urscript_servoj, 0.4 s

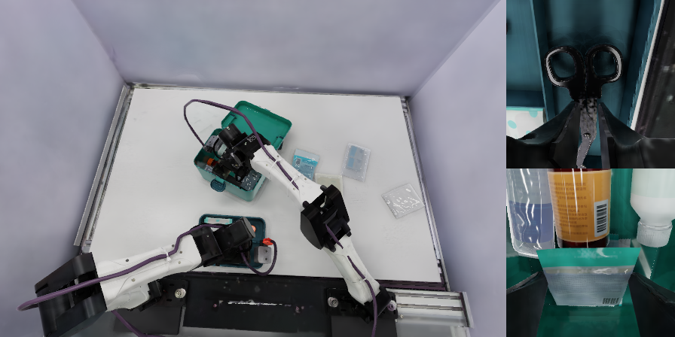R joints 44 145 132 -58 -6 -19, 380 72 48, 16 31 -94, 90 -44 1, 74. L joints -59 83 42 -33 9 27, 121 84 35, 2 -31 -95, -100 -4 0, 19. Camera 49 10 866, 39 2 -92, 5 -100 0
servoj([0.7633, 2.5271, 2.3033, -1.0149, -0.1104, -0.3343]) # right
rq_move(49) # right
servoj([-1.0381, 1.4544, 0.7390, -0.5679, 0.1493, 0.4764]) # left
rq_move(202) # left

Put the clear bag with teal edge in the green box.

servoj([0.7526, 2.5482, 2.3042, -1.0304, -0.1149, -0.3557]) # right
rq_move(79) # right
servoj([-1.0478, 1.4580, 0.7247, -0.4982, 0.1940, 0.4885]) # left
rq_move(240) # left
